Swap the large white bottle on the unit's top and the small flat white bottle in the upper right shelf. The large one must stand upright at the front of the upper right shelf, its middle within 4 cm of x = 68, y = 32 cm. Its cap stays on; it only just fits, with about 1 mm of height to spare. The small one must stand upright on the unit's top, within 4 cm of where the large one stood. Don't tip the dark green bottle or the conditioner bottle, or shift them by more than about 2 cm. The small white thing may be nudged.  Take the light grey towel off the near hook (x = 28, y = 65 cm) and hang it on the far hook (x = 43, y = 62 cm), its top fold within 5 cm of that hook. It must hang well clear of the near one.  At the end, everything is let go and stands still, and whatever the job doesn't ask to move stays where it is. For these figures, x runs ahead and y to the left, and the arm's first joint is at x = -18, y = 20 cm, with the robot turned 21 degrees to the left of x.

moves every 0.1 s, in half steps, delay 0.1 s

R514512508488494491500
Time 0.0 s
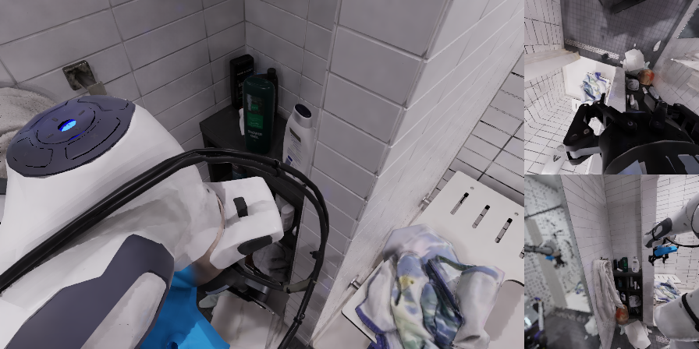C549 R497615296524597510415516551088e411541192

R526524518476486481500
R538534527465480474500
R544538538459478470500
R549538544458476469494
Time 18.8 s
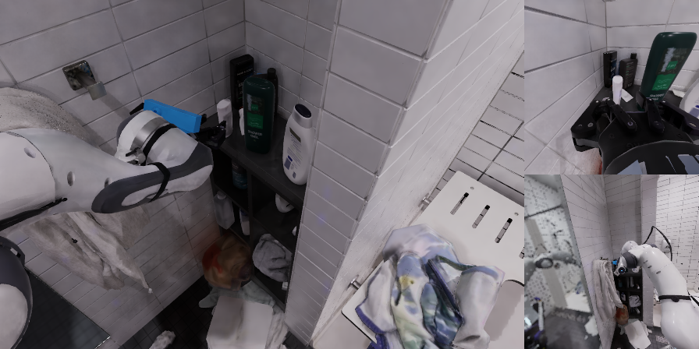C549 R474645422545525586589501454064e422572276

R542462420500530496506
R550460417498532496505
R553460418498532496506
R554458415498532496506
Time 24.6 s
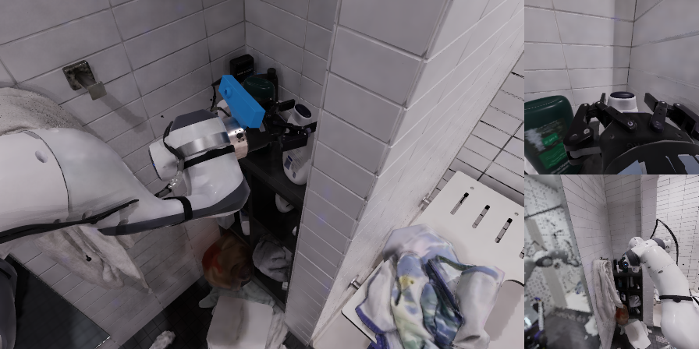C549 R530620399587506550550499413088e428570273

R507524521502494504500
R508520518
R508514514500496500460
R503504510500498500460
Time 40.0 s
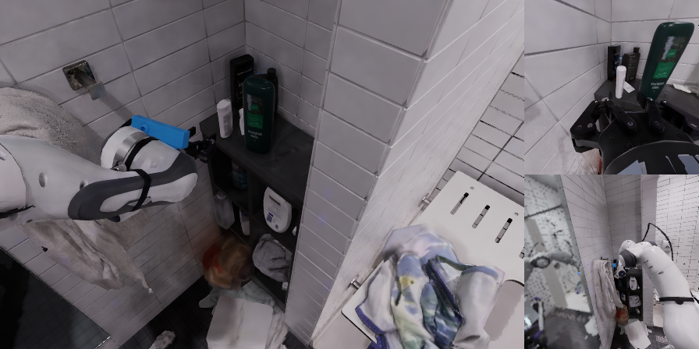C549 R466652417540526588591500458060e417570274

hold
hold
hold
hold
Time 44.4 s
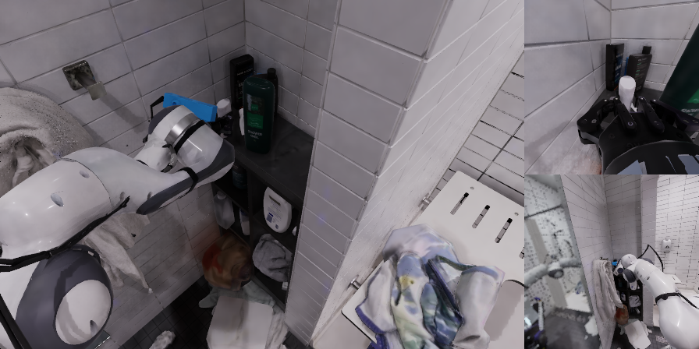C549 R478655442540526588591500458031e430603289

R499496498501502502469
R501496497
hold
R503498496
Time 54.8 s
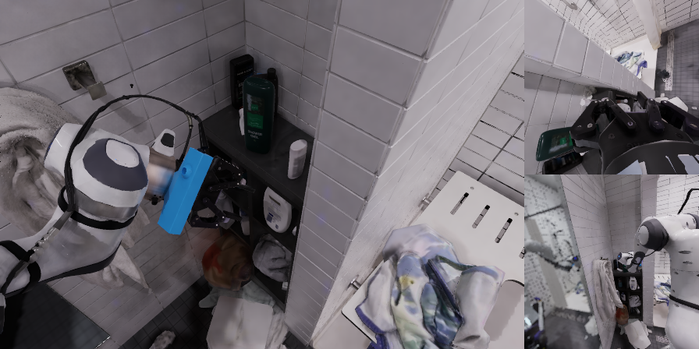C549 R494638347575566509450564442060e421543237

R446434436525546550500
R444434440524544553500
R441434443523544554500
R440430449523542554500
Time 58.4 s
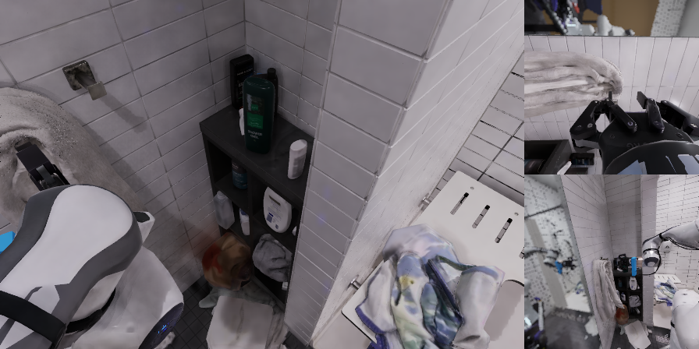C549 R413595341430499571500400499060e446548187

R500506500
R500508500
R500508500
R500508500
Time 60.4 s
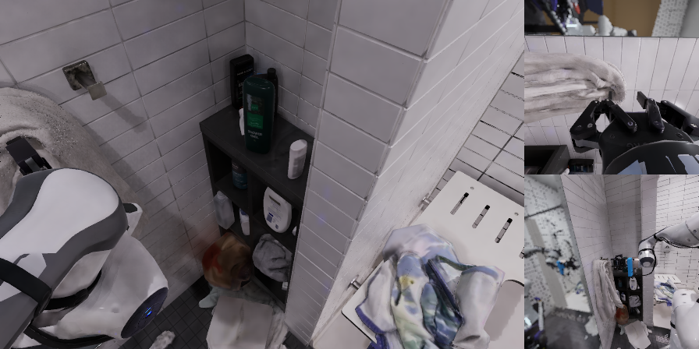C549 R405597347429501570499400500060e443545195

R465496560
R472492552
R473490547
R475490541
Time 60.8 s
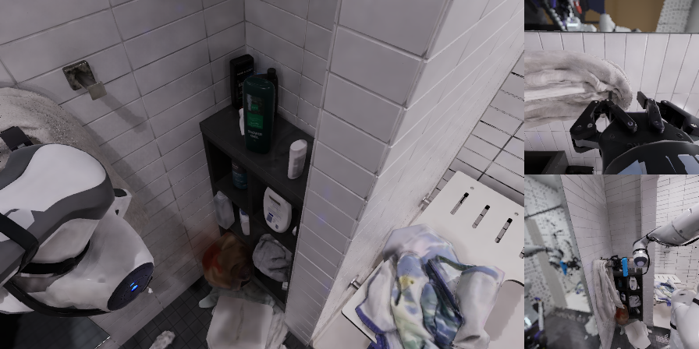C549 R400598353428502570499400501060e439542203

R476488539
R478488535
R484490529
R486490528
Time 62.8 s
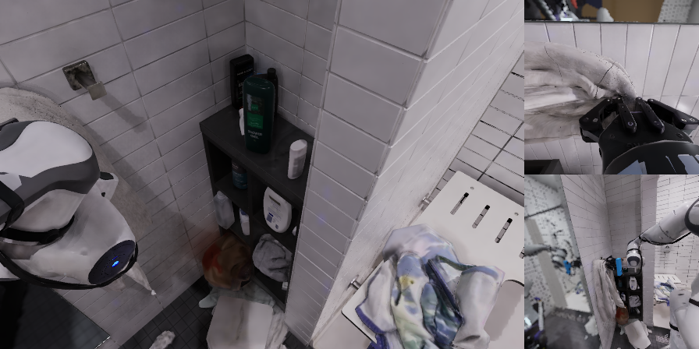C549 R394596361430500571500400500022e435541211

R502498499500500500478
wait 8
R503484496
R503468494
R514460483
R518452470
R535452447
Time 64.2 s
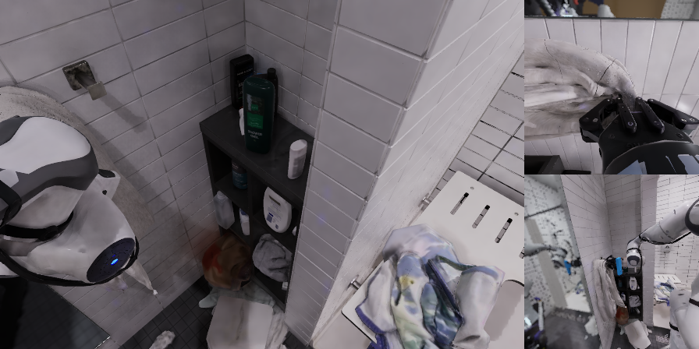C549 R396596362431502572498400501022e436541209

R552454428
R564462410503496505490
R569468398503496505490
R548474414503498505490
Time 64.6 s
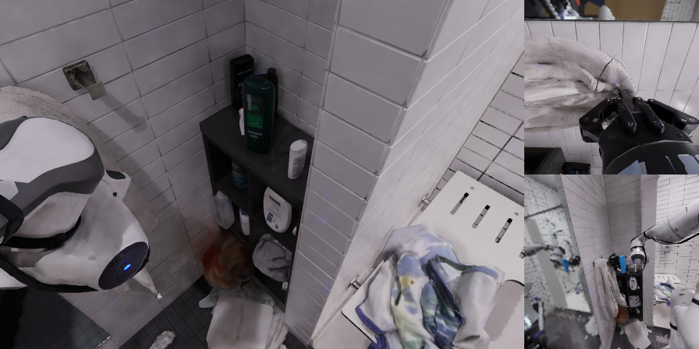C549 R404593356431503572497400502022e440543202

R549476418503498505490
R550480420503496505490
R558482440500496504490
R567482461501496506490
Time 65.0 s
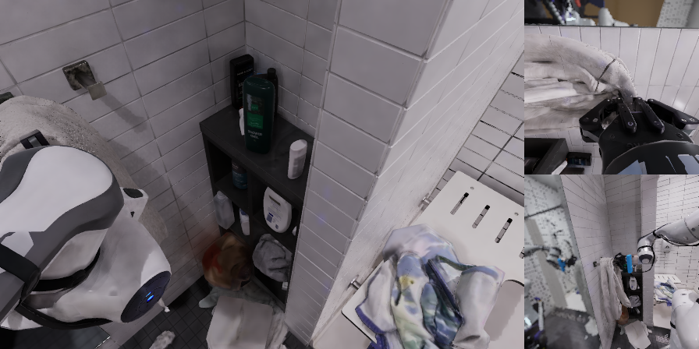C549 R414593348432503573497400502022e444545193

R564478492503494505490
R560478517503492505490
R545478528502492504490
R542484548499490503490
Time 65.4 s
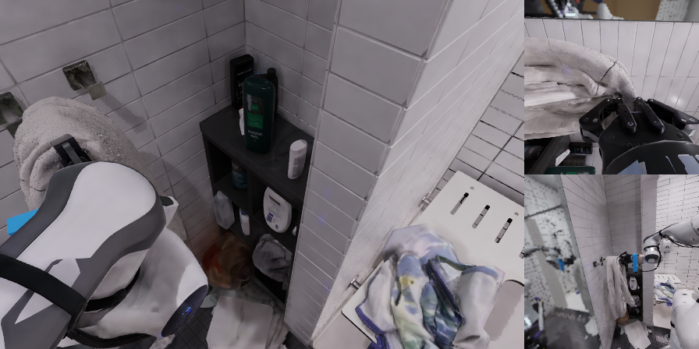C549 R426591348433500574500400499022e445546194

R540492560498490501490
R534494557497490499490
R539494563496490497490
R542492568496492500490
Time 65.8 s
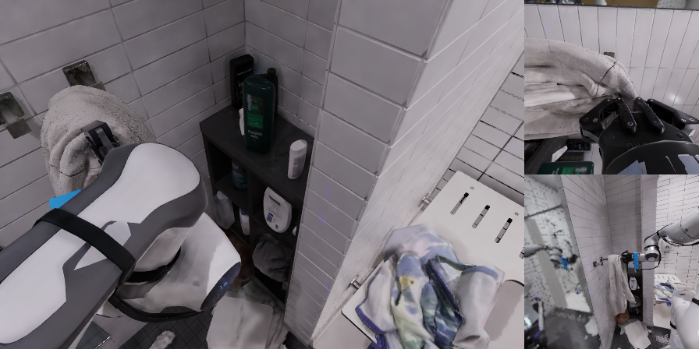C549 R434591356432500573499400499022e442543205

R536488558496492502490
R525488562
R513488568
R488488569
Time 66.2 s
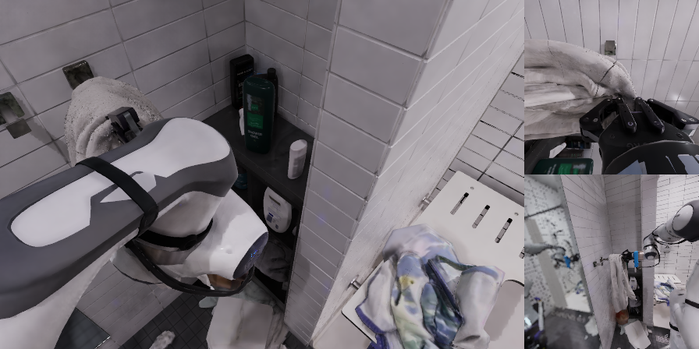C549 R440591364431500572499400499022e434541219

R468492570
R451496568
R445492562e444510560
R446488555e458510548
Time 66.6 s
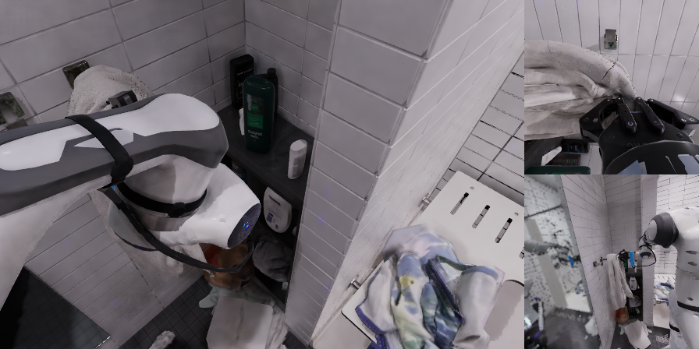C549 R434592374430502572497400500022e423542232

R451484552499498507490
R461484549499500507490
R463486550499500507490
R463490550499500507490
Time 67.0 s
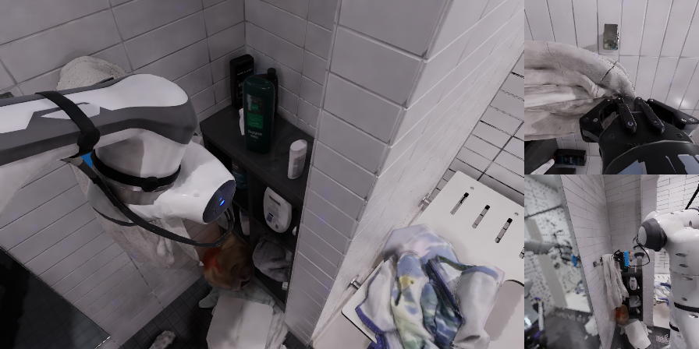C549 R425591381429502571497400500022e417543238

R466490551498500505490
R475492541498502505490
R489500529498502505490
R502508515499502507490
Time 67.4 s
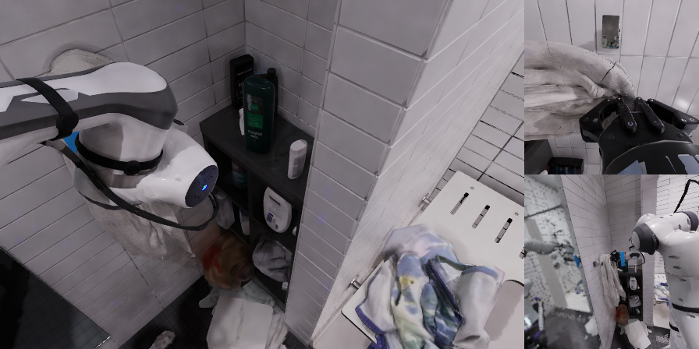C549 R419592387429502571496400500022e414545242

R508512507499502507490
R509512504499500507490
R508510502500500509490
R506510499500498509490
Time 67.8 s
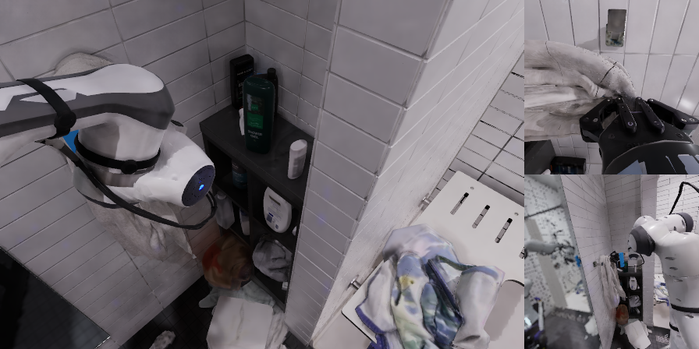C549 R420595388430504572496400501022e412546244

R505510497502498508490
R505512497502498508490
R504512495502498508490
R504512495501498506490
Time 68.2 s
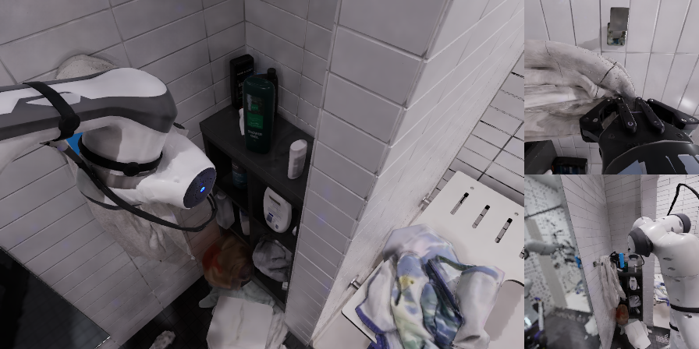C549 R420595388430503572497400501022e411546245

R504510495501498506490
R504510495
R504510495
R504510495
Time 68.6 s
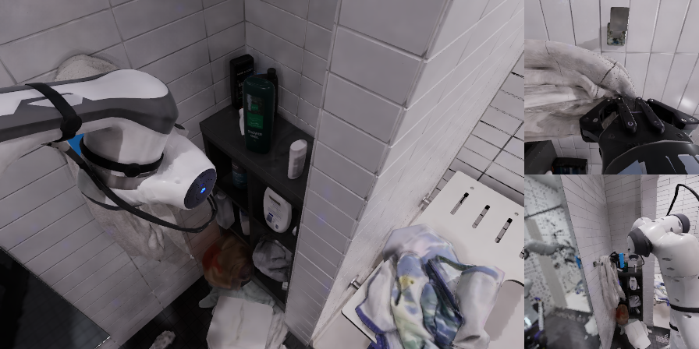C549 R420596388430502571498400501022e411547245

R504510495
R504508495
R503508496
R501508497
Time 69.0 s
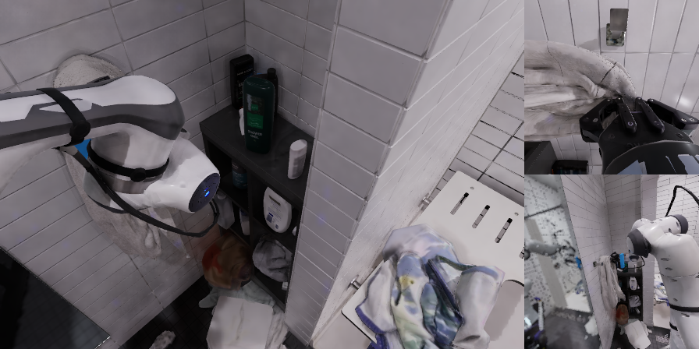C549 R420596388429500571500400500022e411547246

R499506498
R499506498
R500506500
R500504500
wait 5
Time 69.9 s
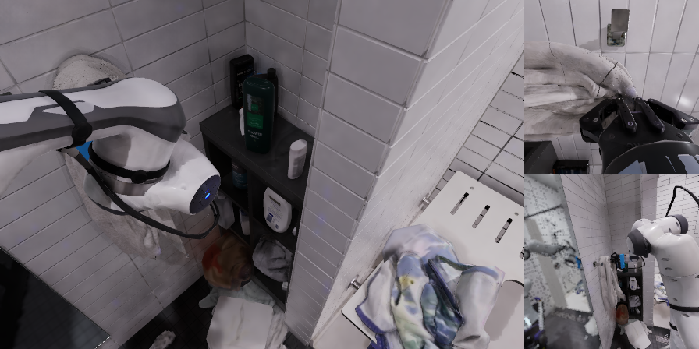C549 R420597388430500571500400500022e411547246

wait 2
R500502500499500498539
R500502500499500498539
R500502500499500498539
R498500501499500498529
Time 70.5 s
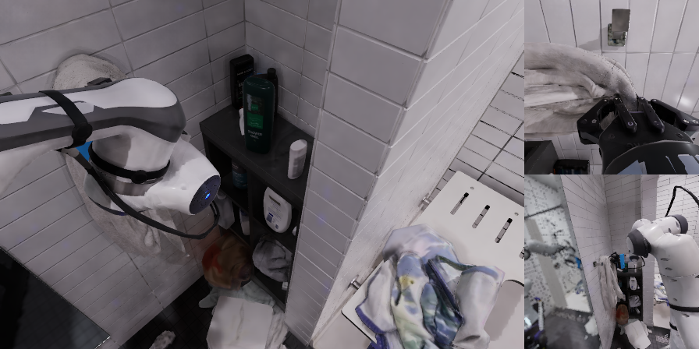C549 R420597388430500571500400500043e411547246

R498498501500500500517
R497496499500500500505
R497496499
R497496499
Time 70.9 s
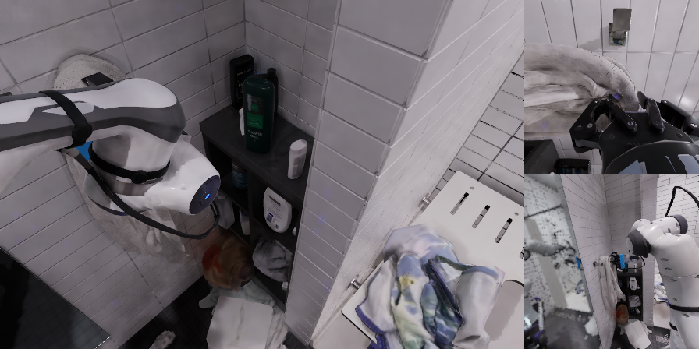C549 R420597388430501571500400501061e411547246

R497496499
R497496499
R497496499
R499496498
R502496499
R519494480
R536494462
R553496443
R561494428
R560488414503498505511
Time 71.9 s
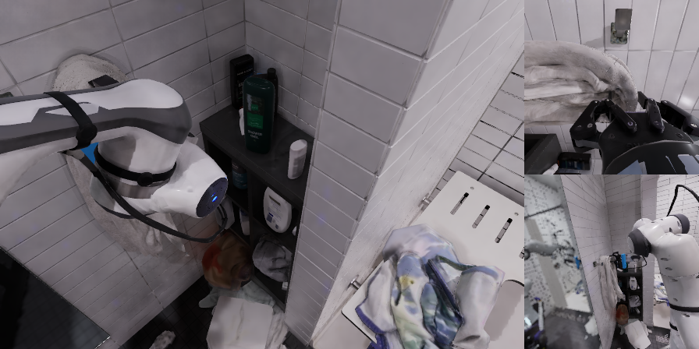C549 R427598384431504572497400502061e413546244

R553484409505496504511
R541484418506496506510
R530482426506496506517
R522484436504496507517
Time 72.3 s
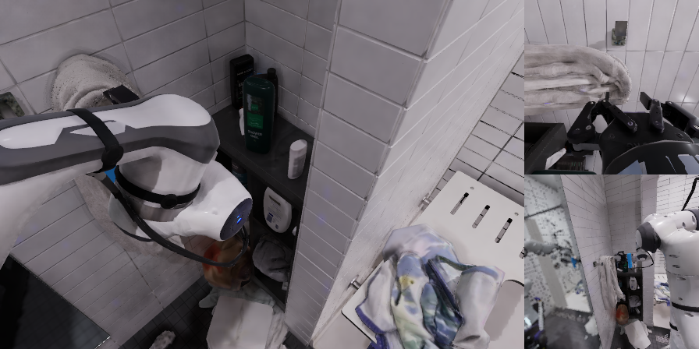C549 R436598375431504573497400502071e419543238

R515486444504496507517
R512488452503496505507
R510490460505496504500
R510492465
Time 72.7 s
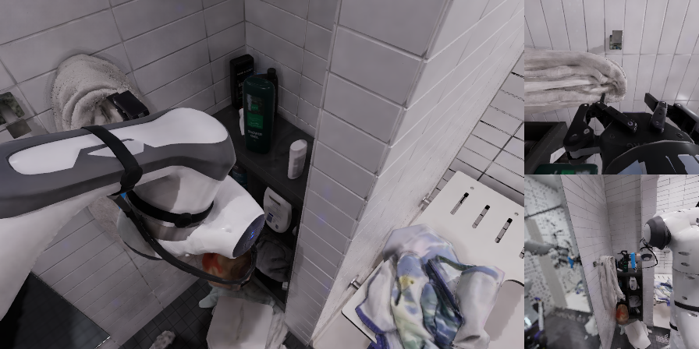C549 R438597369430502572499400502088e423542233

R509492467
R509492467
R509490467
R508490468
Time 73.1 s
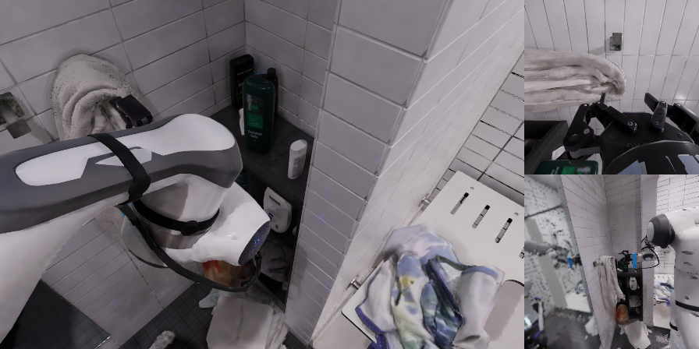C549 R440597367430502572498400502088e425542231

R506490474
R502490478
R501492481
R500494484
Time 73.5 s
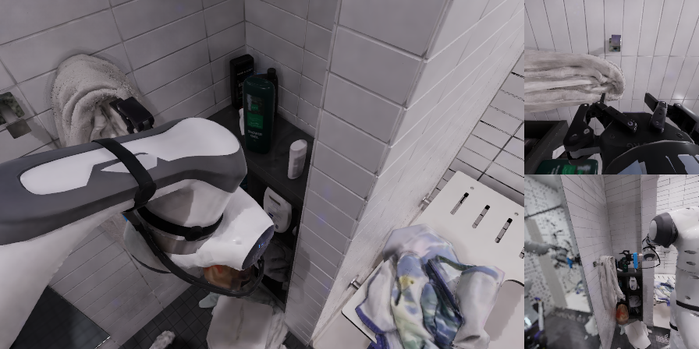C549 R440596366430502572499400501088e426541229

R500494484
R501492486
R503492489
R501494493
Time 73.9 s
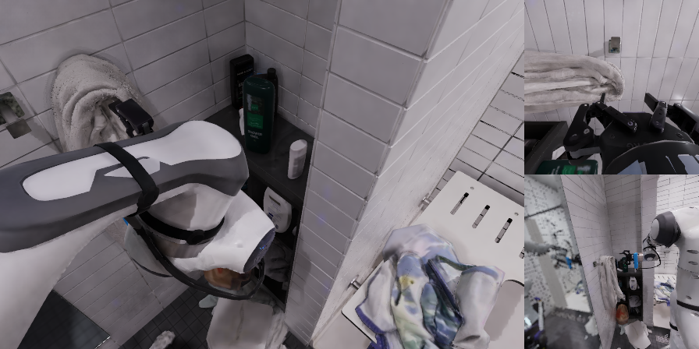C549 R441596364430500571500400500088e427541228

hold
hold
R497504504
R498504505
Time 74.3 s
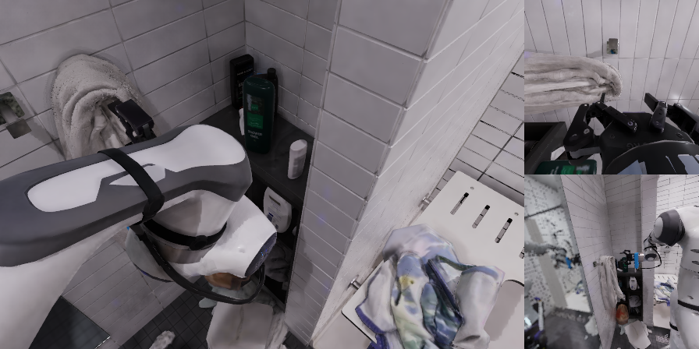C549 R440595363429499571500400499088e429541226

R500504504
R502504504
R504504503
R504502503
R502502504
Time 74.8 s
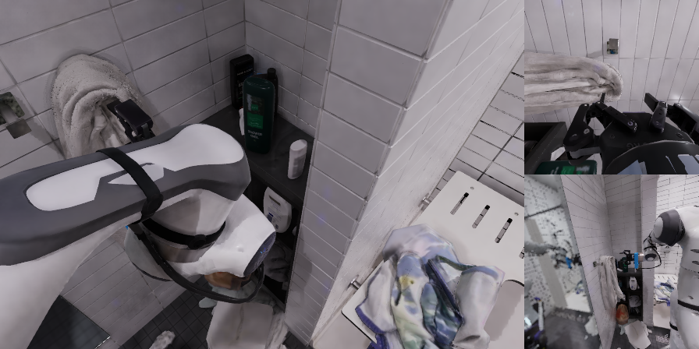C549 R440595363430499571500400499088e428541227

R500502504
R500502504
R500502504
R500502504
R500502504
R500502504
R500502504
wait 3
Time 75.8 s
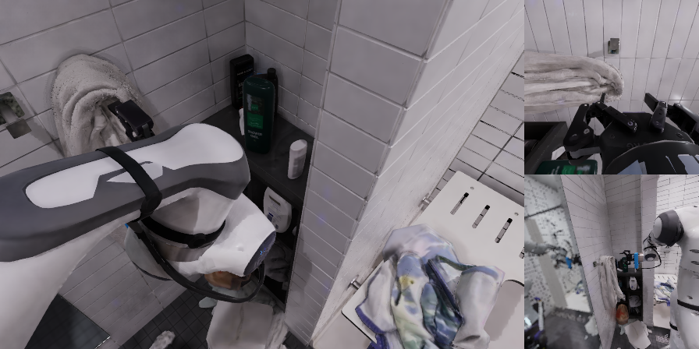C549 R440596364430501571499400500088e428541227

hold
hold
hold
hold
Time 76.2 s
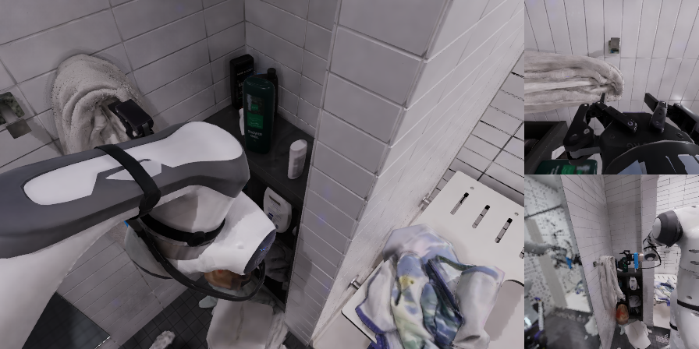C549 R440596364430501571499400500088e428541227

done
